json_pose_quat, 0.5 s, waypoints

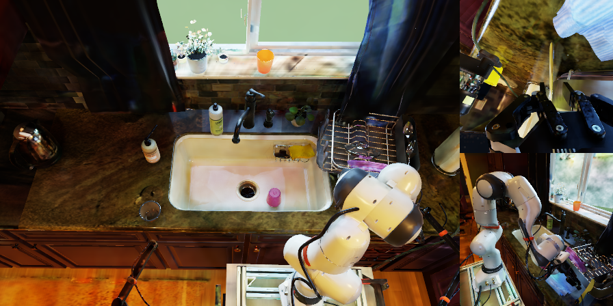R 378 -398 104, 33 -70 -63, 69 64 -35, 34. Camera -267 269 1423, 52 3 -86, 5 -100 0
{"arm": {"position": [0.378, -0.398, 0.104], "rotation": [0.299, 0.297, 0.854, -0.307], "gripper": 0.034}}

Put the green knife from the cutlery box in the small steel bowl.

{"arm": {"position": [0.378, -0.391, 0.097], "rotation": [0.296, 0.297, 0.858, -0.297]}}
